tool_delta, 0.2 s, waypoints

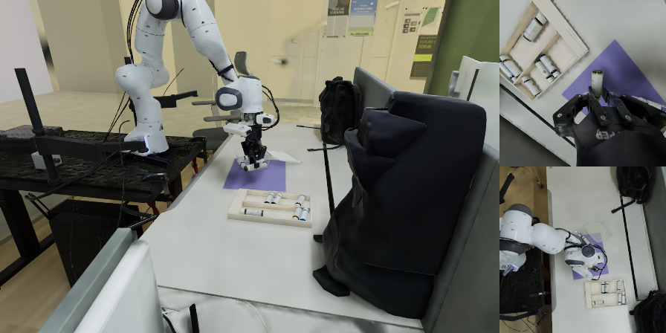R 18 474 1083, 5 100 -8, -62 9 78, 23. Camera 570, 0 41 91, 100 0 0

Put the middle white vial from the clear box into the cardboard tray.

R520462499496498501477
